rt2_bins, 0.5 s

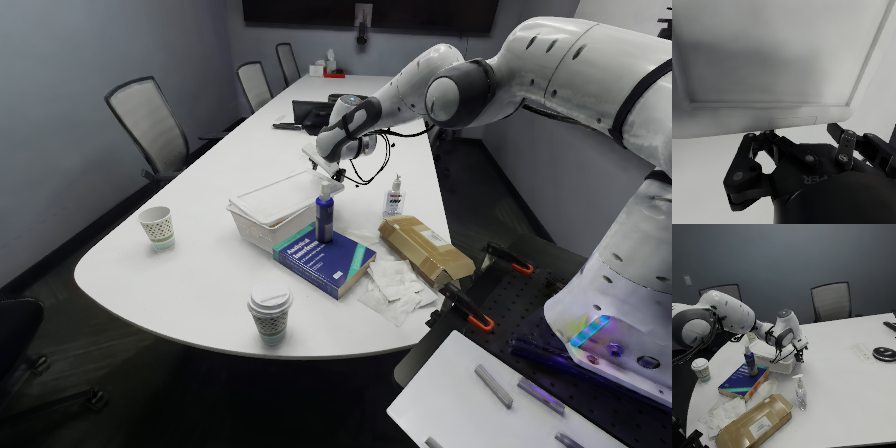R 840 -161 85, 40 -6 -91, 91 15 39, 88. Camera 90 546 607, 56 -59 -57, -71 -71 4

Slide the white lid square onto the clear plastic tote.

0 130 138 128 122 129 142 1
